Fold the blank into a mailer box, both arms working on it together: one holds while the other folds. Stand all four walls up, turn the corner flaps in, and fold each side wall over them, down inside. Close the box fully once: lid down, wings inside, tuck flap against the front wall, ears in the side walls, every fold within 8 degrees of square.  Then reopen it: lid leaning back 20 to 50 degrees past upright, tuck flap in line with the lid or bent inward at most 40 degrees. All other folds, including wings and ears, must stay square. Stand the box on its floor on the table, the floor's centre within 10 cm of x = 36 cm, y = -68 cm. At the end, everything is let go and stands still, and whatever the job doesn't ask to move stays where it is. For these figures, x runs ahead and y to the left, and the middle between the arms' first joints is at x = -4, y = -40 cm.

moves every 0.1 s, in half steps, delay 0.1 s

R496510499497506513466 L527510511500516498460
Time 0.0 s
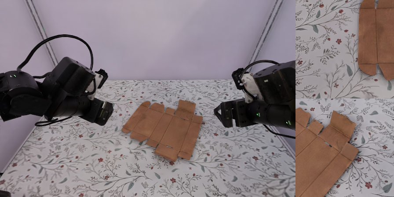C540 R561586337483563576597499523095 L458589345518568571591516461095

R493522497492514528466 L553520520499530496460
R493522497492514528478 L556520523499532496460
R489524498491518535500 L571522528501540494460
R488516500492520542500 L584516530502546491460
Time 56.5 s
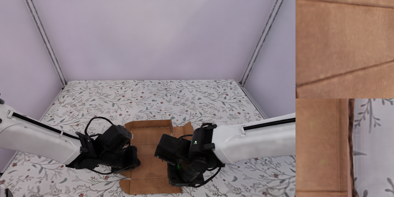C540 R524642307492599514600508503013 L489644324556578527581442500000

R515502501503500493500
R508502500503500495488
R506502501502500498488
R504502499500500500495
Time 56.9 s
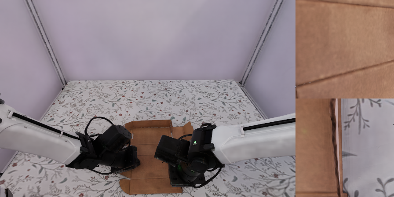C540 R526642307496599516600504503000 L489644324556578527581442500000

R496500501
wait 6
R502502500500500500526
R504502497500500498526
R506494511498498492521
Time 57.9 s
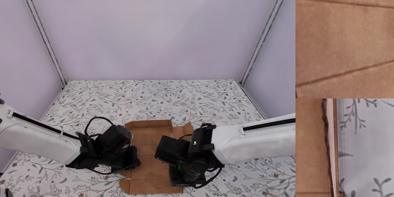C540 R525642307495599516600505503026 L489644324556578527581442500000

R513486522499498484500
R507476535498498482500
R501470545498498482500
R506476550499498484500
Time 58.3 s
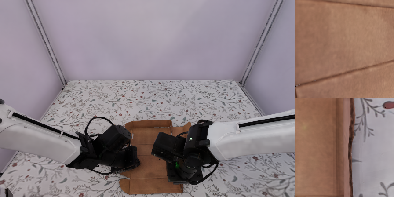C540 R523639311497599516600503503026 L489644324556578527581442500000

R511484545499498486500
R515492536500496488500
R517496523498496488500
R512494520498496490500
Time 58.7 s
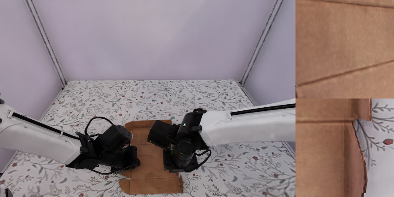C540 R522638316499599516600501503026 L489644324556578527581442500000

R510494520498498492500
R509494523498500492500
R509494523498500492500
R509494523498500492500
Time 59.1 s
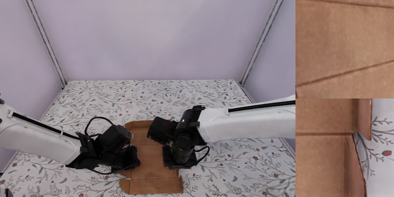C540 R522638319499599516600501503026 L489644324556578527581442500000

R508494521498500492500
R511494516499500494500
R511494512499500494500
R511496506499500494487
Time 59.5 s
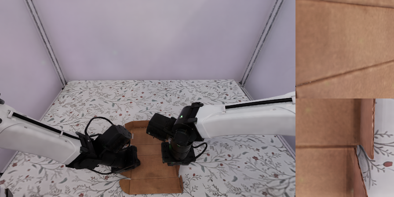C540 R521637321499599516600501503026 L489644324556578527581442500000

R509496504499500494487
R509496504499500494491
R509496504499500494500
R509496504499500494500
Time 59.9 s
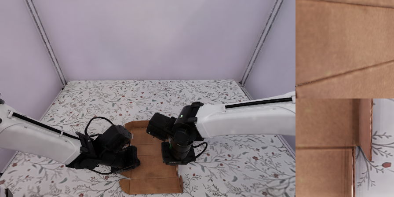C540 R521637321499599516600500503014 L489644324556578527581442500000

R509498504
R509500502499500496487
R504500501502500498487
hold
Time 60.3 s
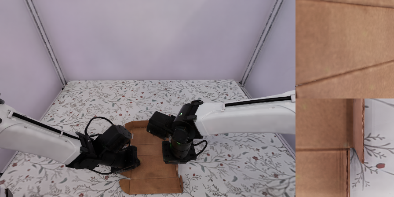C540 R523637322502599516600497503001 L489644324556578527581442500000

hold
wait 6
R502500500500500498526
R505500497499500496526
R511474494497500495521
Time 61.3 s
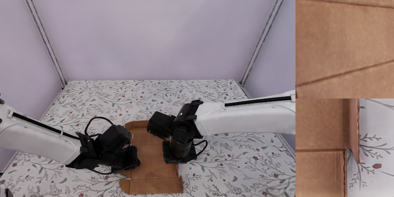C540 R523637322503599516600497503026 L489644324556578527581442500000

R514448489495500495500
R511424492495500497500 L495504497499500504500
R507408493 L491508494497500507500
R504418491496498501500 L486494491497506513500
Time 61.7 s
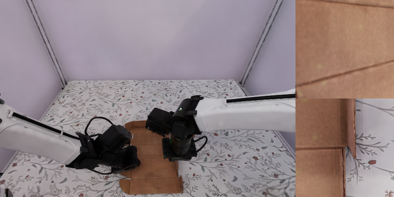C540 R522631323504599516600495503026 L489644324556578527581442500000

R506428489496496503500 L481480488496512519500
R502440510493494507500 L479464488497516523500
R494440532492492512500 L480448490498518521500
R482444561489492527500 L489434494501518514500
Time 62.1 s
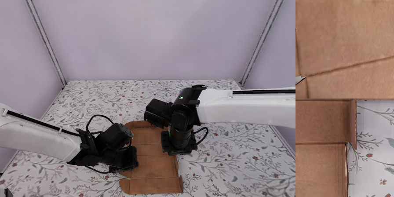C540 R521624324503599516600496504026 L486644323549584522587450499000

R478460574483492534500 L503420504506518507500
R486488550479490529500 L517414515509516496500
R477500550478488531500 L528402529512516489500
R468500552479486535500 L532394536514516487500
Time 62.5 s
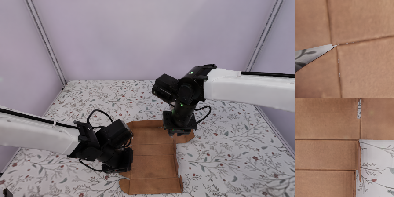C540 R521618338490599513599510503026 L480642319537592514593464494000

R464494544483488534500 L536400537515514483500
R462494555483490538474 L537398541517516482500
R461496559484490540474 L532402545517516482500
R458494552485490538487 L532406547517516482500
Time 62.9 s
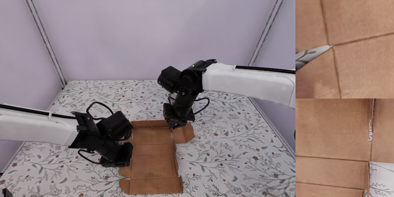C540 R519619347480598508598520504007 L480637321534593512594467490000

R450508555488490541500 L532406555517516482500
R445520550488490543500 L530412555517518484500
R443516540490490541500 L529418553517516482500
R442534528490492543500 L527426560515516485540
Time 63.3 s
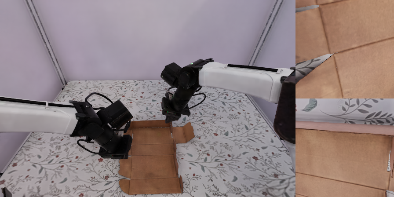C540 R514624357465594503594535503000 L479631326533594511594469483000

R444544514490494543500 L523436561514516489540
R449534502492494538500 L526440556514514487532
R456552493491496526500 L524444558516516489500
R459562490491498516500 L520444559514516489500
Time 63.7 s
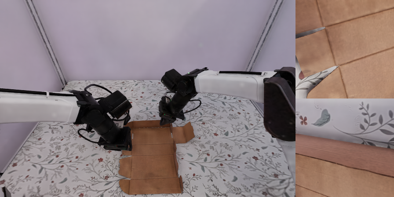C540 R510631359455589500589545504000 L477628330531595509594472479042

R467558486492498510500 L522446559516516489500
R476542481489498508500 L520444565516516489500
R481522477489496508500 L514446567516518491500
R483506479491496508500 L513446573517520492500
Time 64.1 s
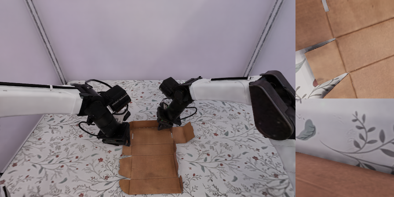C540 R509639360455589500589545503000 L475627335528596507593475474042

R484504481492496510500 L508448580517520492500
R486506480492496510500 L506452578515520495500
R486508480491496508500 L503456575515520495500
R486508480491496508500 L511456561517518492500
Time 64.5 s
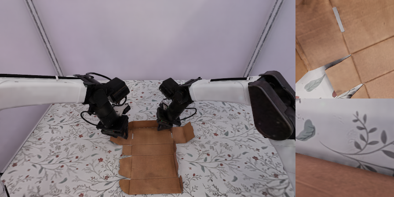C540 R508640360455589500589545503000 L472626343523597504592479467042

R486506480491496508500 L511458555516516491500
R486506480491496508500 L515456554518512490500
R486506480491496508500 L517454562518510488500
R486508480491498508500 L519456561520508488500
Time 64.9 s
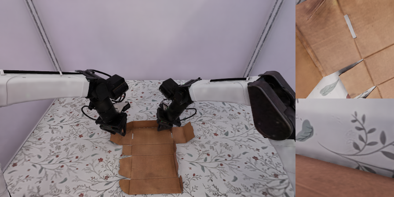C540 R508640360455589500589545503000 L470626346521598502591481463042

R486514482491498508500 L521456555520504486500
R489516486493498507500 L526456548519502484500
R492518489493498506500 L528454545519500484500
R494518491495498505500 L530454545519500484500
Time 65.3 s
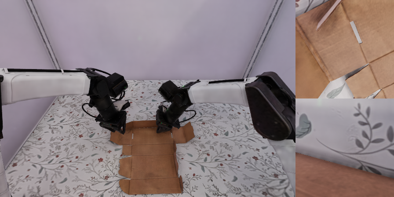C540 R507642358453588498588547503000 L469627348520598502590482461042

R494512491495498505500 L530454545519500484500
R494506493495500505500 L527456543519500484500
R494500493 L527456543519500484500
R494498493 L527456543519500484500
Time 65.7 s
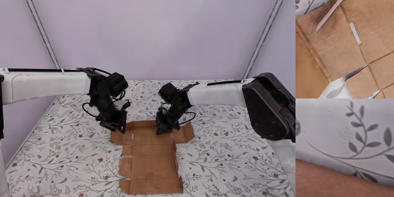C540 R507644358453588497588547503000 L469626348521598502590482461042

R496500493 L526460539519500484500
R496500493 L521468530516502487500
R497498495 L514480518511502492500
R497498496 L508482509507502494500
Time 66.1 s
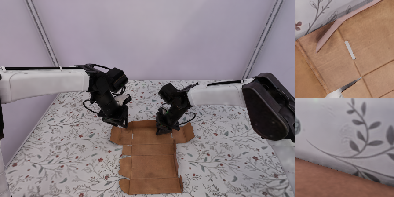C540 R507644357452588496588548502000 L472623353525597508590480460042

L505484503503500495500
L502486500
L502488498
L502490498
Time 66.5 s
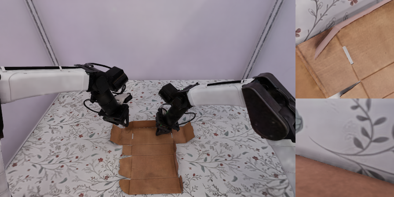C540 R506644357451587495587549502000 L472622354526596509589479460042

L500492498
hold
hold
L497504496
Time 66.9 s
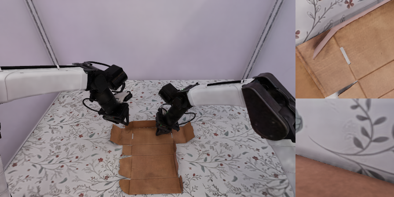C540 R506644357451587495587549502000 L473621354528596510589479459042

L497504496
L497504496
L497504496
L497504496
L498504498
L498504498
L498504498
L498504498
hold
R500504500
R500510500
R500510502
R500508502
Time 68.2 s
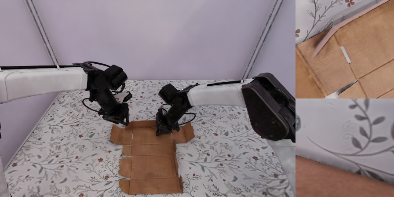C540 R506645357451587495587549502000 L472621354527596510589479459042

R500506502
R500506500
R500508500
R500508500
R502508500
R502506500
R502506500
R502506500
R502506500
R502506500
R502506500
R502506500
R502506500
R500506498
R500506500
R500506500
R502506500 L499504516505508505500
R502506500 L499506535512514510500
R502506500 L503508553519520514500
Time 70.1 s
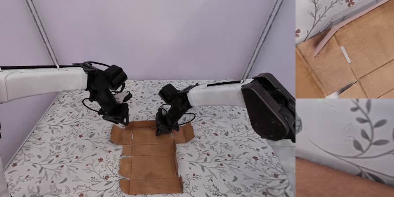C540 R506645357451587496587549502000 L472621354527596510589479459042

R502506500 L508508568526524519500
R502506500 L510514567528526519500
R502506500 L511520565530528518500
R502506500 L510532549528524515500
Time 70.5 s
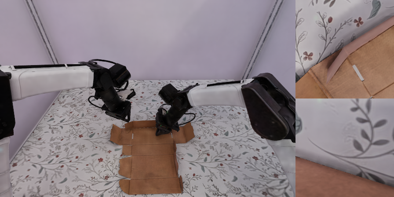C540 R506645357451587496587549502000 L473623362521596516585490448042

R502506500 L514540538527520511500
R500506498 L515542525520514506500
R500506500 L511550512511510506500
R500506500 L510550508509508504500
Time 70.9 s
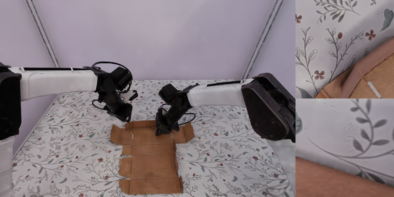C540 R506645357451587496587549502000 L473628365520596522582496443042

R502506500 L512552508507506503500
R502506500 L509554506505504503500
R502506500 L509554506505500503500
R502506500 L510542500503488505480
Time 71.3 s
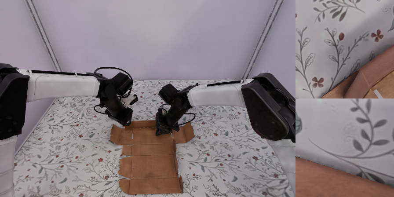C540 R506645357451587496587549502000 L473634365519596522582497443042

R502506500 L513530491503476505480
R502506500 L518518488503468504487
R500506500 L522514485502464502500
R500506500 L516514489502458502490
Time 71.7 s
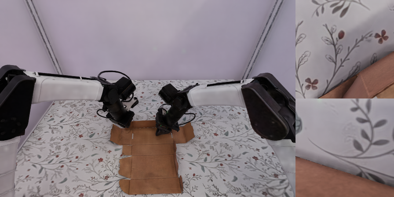C540 R506645357451587496587549502000 L474636364516596524588498452023

R500506500 L511514494503452504490
R502506500 L509514496501450504493
R502506500 L509514496501448506500
R502506500 L512508500501448504500
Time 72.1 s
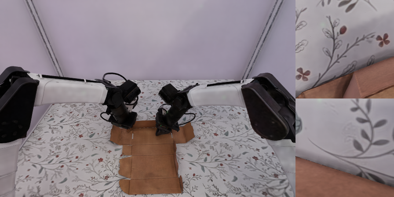C540 R506645357451587496587549502000 L476638362510596525596498472013

R502506500 L513502502503448504500
R502506500 L515500501505450503500
R502506500 L515500501505454505500
R500506500 L515502501505470505500
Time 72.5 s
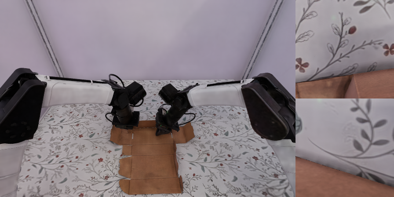C540 R506645357451587496587549502000 L477638362505596527600498491013

R500506500 L511502504505484505500
R502506500 L505502503503492505500
R502506500 L503502505503496505500
R502506500 L505502505505498505488
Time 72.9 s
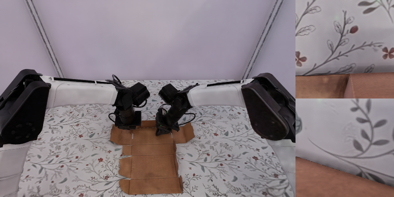C540 R506645357451587496587549502000 L479638361502596527600498500013

R502506500 L503502505505500505488
R502506500 L503504505505500505500
R504506497 L501504506503498505500
R504506497 L501502506
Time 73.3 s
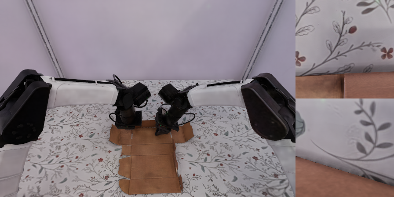C540 R506645357450587496587550502000 L479637361501596527600499501001

R504506497 L501502506
R505504497 L501502506
R505506497 L501502504
R505504497
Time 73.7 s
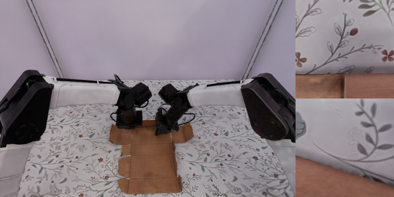C540 R506645358450586496586550502000 L479638362499596528600500502001

R505504497
R505504495
R505504495
R503504495
R505504495
R505504495
R505504495 L498502502
R505504495 L500502498500502498522
R505504495 L497504496498502498522
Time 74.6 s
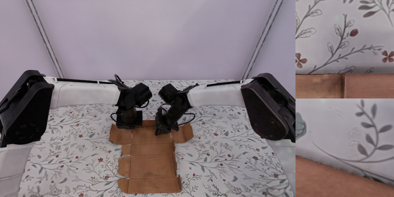C540 R506645358450586496586550502000 L479638362499596529600501502004

R505504495 L503476493496502491540
R503504495 L506446489494504483523
R503504495 L507422476496504468514
R503504495 L509400465496504452500
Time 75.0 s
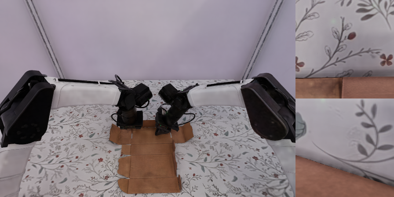C540 R506645358450586496586550502000 L480638362501596528600499501044

R503504495 L497400445498504441500
R503504495 L492412432497504437500
R503504495 L490442422497504437500
R503504495 L496464419495504438500
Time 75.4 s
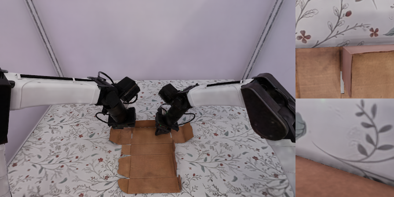C540 R506645358450586496586550502000 L476628354521593529598478500044

R503504495 L496482423495504438500
R503504495 L500488431497504435500
R503504495 L507504454499502445500
R503504495 L517514472499502457500
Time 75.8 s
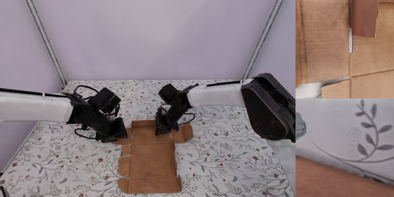C540 R506645358450586496586550502000 L471631343537589526592461501044

R503504495 L525516491499502465500
R503504495 L524504495501504473500
R503504495 L514510491496502480500
R503504495 L505514487493502487500
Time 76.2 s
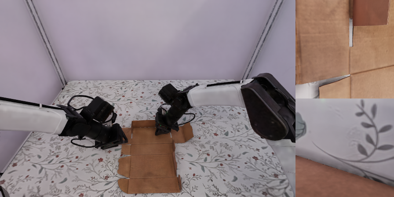C540 R506645358450586496586550502000 L472636342547584528587451500044

R505504495 L501518484492502489500
R503504495 L498514482490502492500
R503504495 L501514484492502491500
R503504495 L503512485492502491500
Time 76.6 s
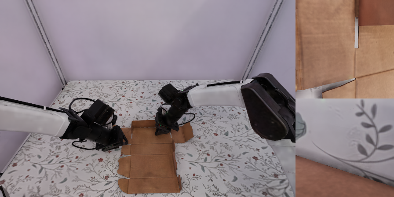C540 R506645358450586496586550502000 L472638341546584527588452501044

R503504495 L503512485492502491500
R503504495 L502514481490502492500
R503504495 L502514479490502492500
R503504495 L502514479490502492500
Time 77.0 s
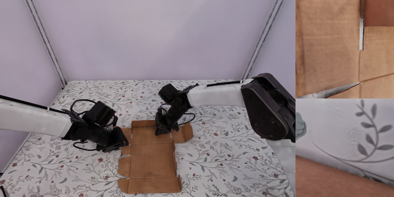C540 R506645358450586496586550502000 L472641342546585527588452501044

R503504495 L502510479492502491500
R503504495 L502504479492502491500
R503504495 L502500479492502491500
R503504495 L500500480492502491500
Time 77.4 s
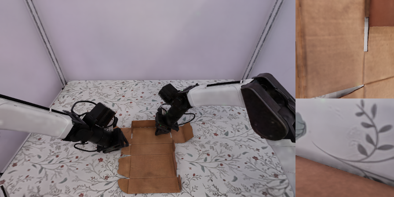C540 R506645358450586496586550502000 L472642342546584527588452501044

R503504495 L500500480492502491500
R503504495 L502500479492504491500
R503504495 L500500480491504494500
R503504495 L498500480491502496500
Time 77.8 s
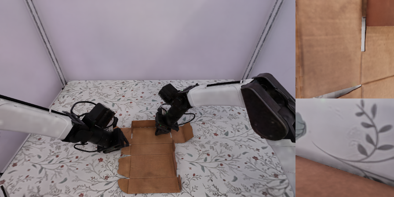C540 R506645358450586496586550502000 L473642341549583527586449501044

R505504495 L496502482491502498500
R503504495 L495502487494500501500
R503504495 L494502491
R503504495 L495502495
